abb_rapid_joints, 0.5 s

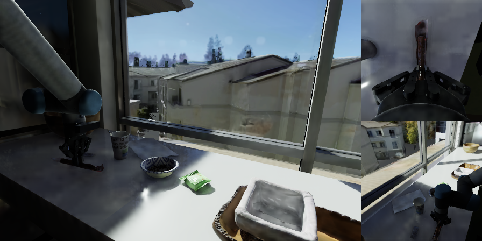R joints -166 -75 121 -136 -90 96, 435 245 49, -1 -1 -100, -99 -14 1, 12. Camera 14 -456 380, 85 49 -22, 50 -86 2
MoveAbsJ [-166.1,-74.6,121.0,-136.0,-90.1,95.7], vmax, fine, tool0;
g_MoveTo 12.2;

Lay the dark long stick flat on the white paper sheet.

MoveAbsJ [-166.1,-77.8,119.3,-131.5,-90.1,95.7], vmax, fine, tool0;
g_MoveTo 0.4;
